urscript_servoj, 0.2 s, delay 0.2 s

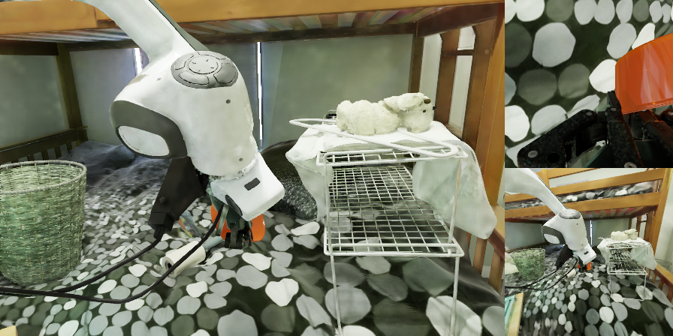R joints -16 -5 11 -148 59 151 -12, 492 -2 239, 33 36 -87, 61 62 49, 8. Camera 208 -476 541, 52 80 -30, 83 -55 -5
servoj([-0.2840, -0.0869, 0.1978, -2.5865, 1.0240, 2.6391, -0.2089])
rq_move(231)

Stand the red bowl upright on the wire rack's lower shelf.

servoj([-0.2981, -0.1119, 0.0915, -2.6134, 1.3968, 2.7014, -0.9108])
rq_move(255)
